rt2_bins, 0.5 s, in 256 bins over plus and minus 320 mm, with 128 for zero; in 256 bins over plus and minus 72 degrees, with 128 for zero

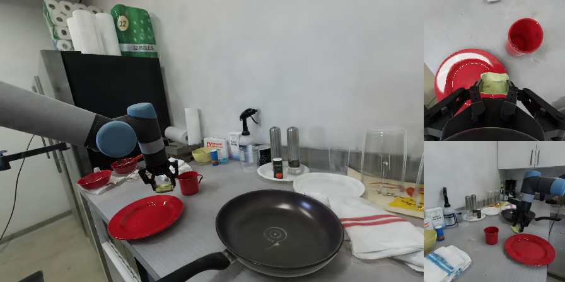R 565 69 107, 16 17 -97, 80 -60 3, 53. Camera 272 -533 392, 66 71 -22, 70 -70 -14

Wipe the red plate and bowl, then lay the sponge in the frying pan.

0 101 134 116 136 122 83 217
